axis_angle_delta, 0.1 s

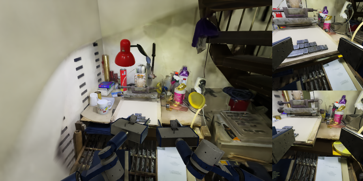R 643 -182 178, 98 0 -22, 0 -100 0, 86. L 683 -40 175, 88 -43 -21, -44 -90 0, 86. Base. Camera 104 -2 608, 91 -3 -41, -3 -100 0

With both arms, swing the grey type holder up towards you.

right position: 0.0 0.0 0.0
left position: 0.0 0.0 0.0; rotation: -0.65 0.38 -0.65 0.1
base: 1.0 -0.2 0.5
